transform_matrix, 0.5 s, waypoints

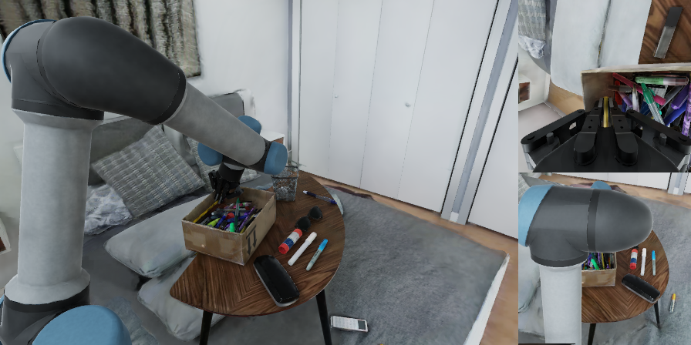R 540 260 87, -9 43 -90, 14 -89 -44, 7. Camera -48 -365 599, 71 55 -45, 59 -81 -6
matrix: 0.986 0.142 -0.089 0.540 0.167 -0.887 0.431 0.260 -0.017 -0.440 -0.898 0.087; gripper: 0.007

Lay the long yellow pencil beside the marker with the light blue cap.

matrix: 0.986 0.145 -0.082 0.544 0.166 -0.887 0.432 0.259 -0.011 -0.439 -0.898 0.110; gripper: 0.000
